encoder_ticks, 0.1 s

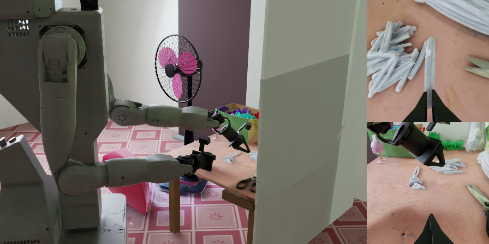R joints 3 -12 18 92 -6 -5 28, 569 -12 110, 68 71 -19, 72 -69 -2, 0. L joints 22 8 -15 -67 9 40 6, 766 138 65, 70 -21 -69, -27 -96 1, 6. Torso joints -555. Base. Camera 230 -1640 879, 12 93 -34, 99 -13 0
2086,1911,2251,3090,1982,1991,2370,0,2298,2137,1873,1286,2151,2502,2119,6,-555,0,0,2048

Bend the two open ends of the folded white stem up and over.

2061,1910,2259,3062,1976,2014,2398,0,2275,2170,1866,1255,2151,2508,2150,0,-555,0,0,2048
